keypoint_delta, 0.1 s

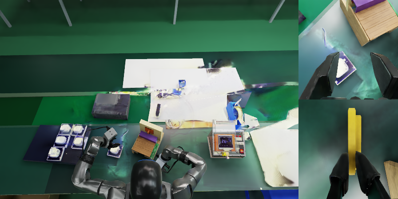R 51 1148 269, -30 87 -40, -80 -1 59, 10. L -203 992 386, 54 77 34, 61 -8 -79, 45. Camera 1178, -1 82 57, 100 1 0

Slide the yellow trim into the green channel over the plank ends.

R501485503487495498504496488 L502506489499500507501485520
